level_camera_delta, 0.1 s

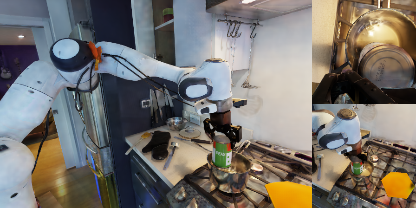R 252 327 572, 17 97 16, 65 2 -76, 75. Camera 555, -2 24 97, 100 7 0

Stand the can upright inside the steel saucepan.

R520535503499498498460
